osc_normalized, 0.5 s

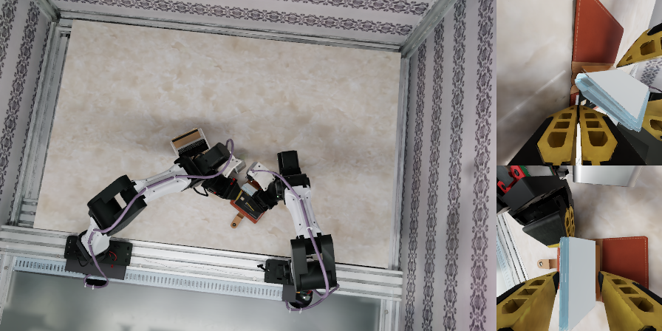R 219 -157 47, -8 54 -84, 79 -48 -38, 52. L 215 -92 16, -26 -65 -71, -28 -65 70, 0. Camera 55 -150 1451, 18 2 -98, 11 -99 0

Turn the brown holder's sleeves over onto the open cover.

[-0.003, -0.003, -0.002, 0.000, 0.005, 0.000, -0.13, 0.000, 0.000, 0.000, 0.000, 0.000, 0.000, 1.00]
